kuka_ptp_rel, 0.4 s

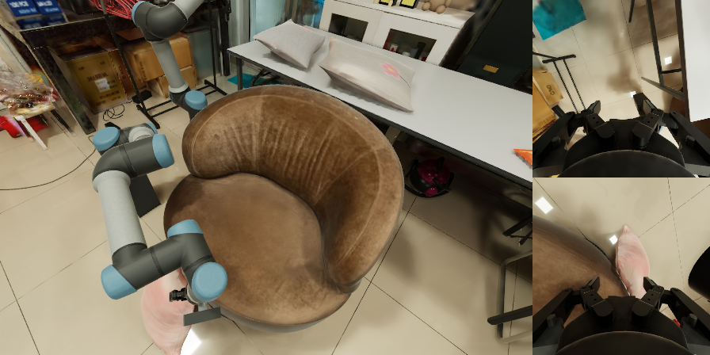R joints -196 -26 24 -70 -101 20, 788 -387 425, -34 -10 -94, -52 -81 27, 85. L joints -89 -100 72 -61 -90 17, -139 616 842, -1 0 -100, 96 -28 -1, 85. Camera 1063 -428 1229, -40 53 -74, 75 66 6

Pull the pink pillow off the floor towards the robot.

R: PTP_REL {A1 -1.59, A2 -3.92, A3 11.79, A4 -8.13, A5 -0.47, A6 -1.55}
R: GRIP(84.8)
